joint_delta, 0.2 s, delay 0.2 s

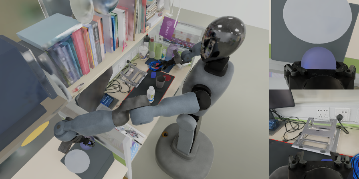R joints -61 -2 -9 121 83 4 5, 441 -257 131, 72 43 -55, 41 -90 -16, 72. L joints 113 37 -30 -46 115 28 -74, 456 622 193, 3 -22 -97, 99 17 -1, 89. Camera 7 793 1158, 35 -54 -76, -84 -54 0

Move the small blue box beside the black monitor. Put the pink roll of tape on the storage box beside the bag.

R493461488514508502524499 L500500500500500500500459
